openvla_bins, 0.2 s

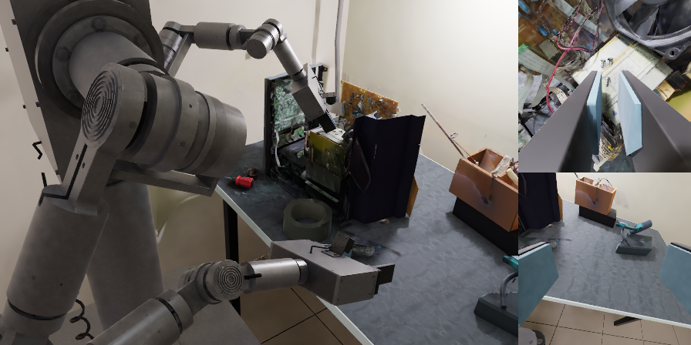R 178 153 780, 78 4 62, 60 19 -78, 82. L 179 -123 1192, 53 73 43, -8 54 -84, 12. Camera 768, 0 -84 -55

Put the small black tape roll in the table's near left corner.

128 128 128 128 128 128 255 126 117 119 128 128 124 47
